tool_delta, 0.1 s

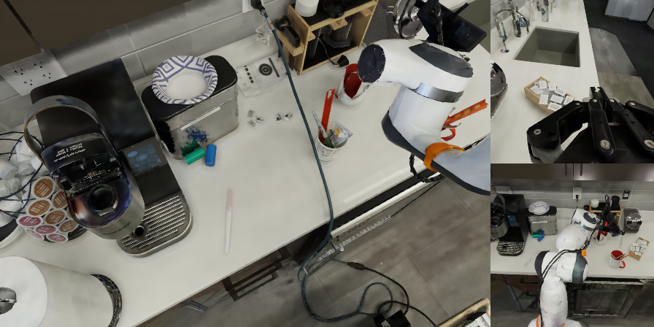R 509 607 560, 83 40 40, 48 -12 -87, 5. Camera 902, 0 90 43, 100 0 0

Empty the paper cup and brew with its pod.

R499495511498498502495
